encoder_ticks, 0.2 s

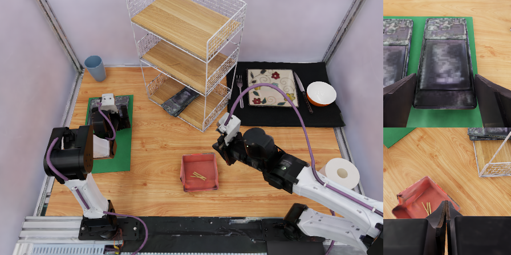R joints 50 56 40 -7 -1 1, 219 -49 209, 59 70 -40, 77 -64 0, 0. L joints 5 105 33 52 0 0, 438 339 53, 94 7 -34, 8 -100 0, 75. Camera -162 5 971, 51 2 -86, 1 -100 -2
2616,2686,2507,1963,2041,2054,0,2101,3237,2422,2644,2052,2047,75

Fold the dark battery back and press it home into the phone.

2616,2686,2507,1963,2041,2054,0,2100,3276,2407,2699,2052,2047,34
